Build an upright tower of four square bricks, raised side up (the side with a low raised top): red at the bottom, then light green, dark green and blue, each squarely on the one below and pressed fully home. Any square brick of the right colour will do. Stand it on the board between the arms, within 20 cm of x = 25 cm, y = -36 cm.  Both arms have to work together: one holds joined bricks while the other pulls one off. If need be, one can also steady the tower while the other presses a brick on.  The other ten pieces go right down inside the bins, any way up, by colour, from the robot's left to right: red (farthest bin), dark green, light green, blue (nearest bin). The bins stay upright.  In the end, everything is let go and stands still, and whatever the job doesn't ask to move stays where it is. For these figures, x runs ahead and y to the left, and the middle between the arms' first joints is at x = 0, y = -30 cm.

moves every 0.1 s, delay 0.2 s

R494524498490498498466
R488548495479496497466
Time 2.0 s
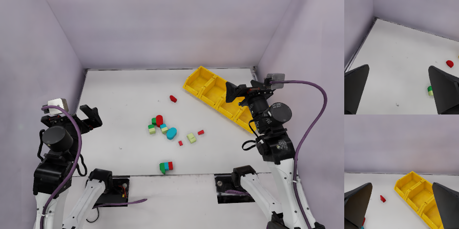C559 R564630369482486597597512520094 L422645346482512598596482520095

R479568492471493494475
R473579490466490493500
R471583490465490491500
R472584490465491490500
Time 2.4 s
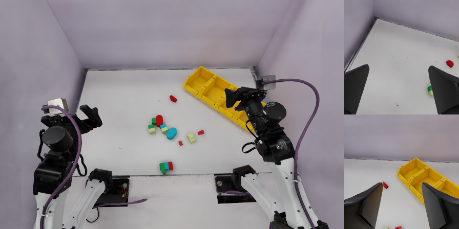C559 R558644367473506596596512526060 L422645346482512598596482520095

R472584489466492488500
R473581489467492487500
R474579489469493486500
R474576490470493485500
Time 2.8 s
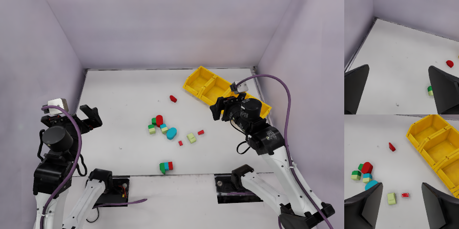C559 R547669365464543583593511534060 L422645346482512598596482520095

R474576489471493483500
R474575489472493482500
R474571490475493482500
R473568493478493482500
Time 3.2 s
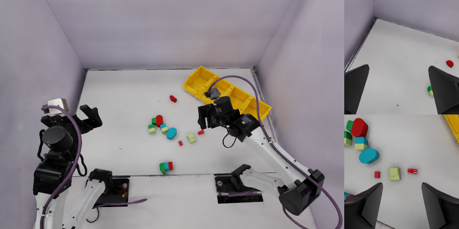C559 R538695362467574559591507541060 L422645346482512598596482520095

R479556496484495486500
R484543499491497490500
R491524503498500495500
R495517503501501498500
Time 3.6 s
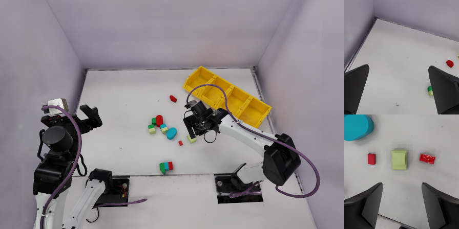C559 R532718358480592535588501548060 L422645346482512598596482520095

R499511502
R501507501
R500501502
R499499503
